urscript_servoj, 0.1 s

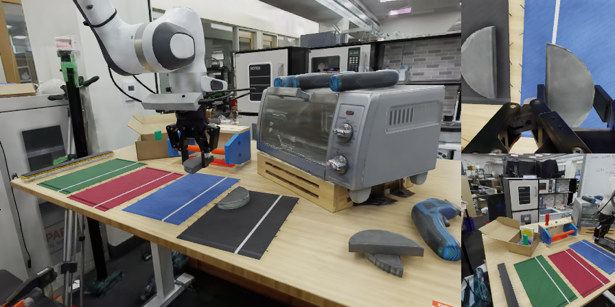R joints 14 10 -9 -132 3 142 -6, 524 46 86, 0 1 -100, -12 99 1, 50. Camera -16 -410 305, 81 52 -28, 53 -85 -5
servoj([0.2432, 0.1669, -0.1567, -2.3052, 0.0587, 2.4862, -0.1007])
rq_move(105)

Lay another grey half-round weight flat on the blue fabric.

servoj([0.2917, 0.2555, -0.1361, -2.1920, 0.0462, 2.4519, 0.0321])
rq_move(227)
